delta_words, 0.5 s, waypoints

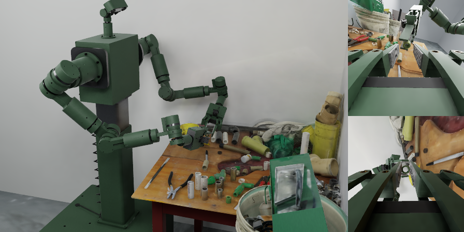R 161 736 1746, 44 28 85, -26 95 -17, 19. L 168 737 1789, -30 27 -92, -94 -22 25, 34. Camera 871, 0 34 94, 100 0 0

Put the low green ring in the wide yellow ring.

R right 0 tipaway 0 close 6 L left 6 down 2 near 17 tipaway 0 open 1
